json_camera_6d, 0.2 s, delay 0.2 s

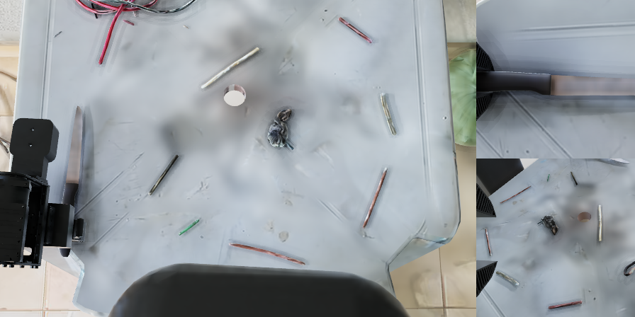R 219 -216 688, -40 59 70, 66 -35 67, 44. L -255 109 827, -3 20 98, 100 5 2, 20. Camera 851, 2 -20 -98
{"right": {"position": [0.219, -0.216, 0.688], "rotation": [-0.640, -0.726, 0.253, 0.657, -0.346, 0.670], "gripper": 0.044}, "left": {"position": [-0.255, 0.109, 0.827], "rotation": [0.043, -0.979, 0.199, 0.999, 0.048, 0.018], "gripper": 0.020}}

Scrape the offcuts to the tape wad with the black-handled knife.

{"right": {"position": [0.193, -0.202, 0.696], "rotation": [-0.616, -0.751, 0.238, 0.657, -0.323, 0.681], "gripper": 0.042}, "left": {"position": [-0.245, 0.099, 0.798], "rotation": [0.034, -0.980, 0.197, 0.999, 0.034, -0.003], "gripper": 0.000}}
